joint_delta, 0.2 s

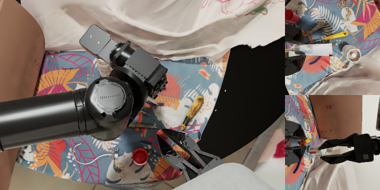R joints 37 -27 26 -115 -6 -18 0, 293 -30 104, 82 56 -12, 55 -83 -8, 13. L joints 100 155 81 -112 165 -41 76, 398 -4 113, 10 -3 -99, 64 -77 9, 24. Camera 150 47 1088, 24 -5 -97, -21 -98 0

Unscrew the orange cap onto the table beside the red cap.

R522485505461523562488495 L517554506600515491498494
